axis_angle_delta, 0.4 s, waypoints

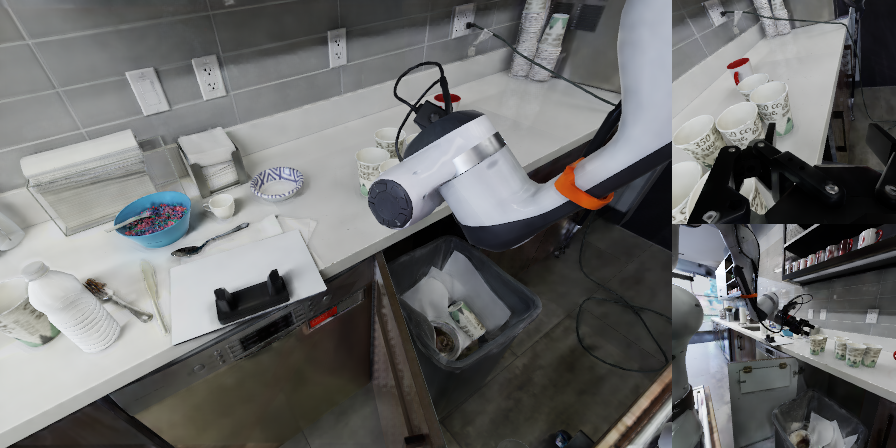R 559 -12 176, 39 -87 -30, -91 -32 -27, 88. Camera 173 502 538, 66 -36 -66, -52 -85 -6

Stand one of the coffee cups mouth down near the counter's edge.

position: 1.0 12.6 -5.4; rotation: -0.36 0.25 0.90 36.1
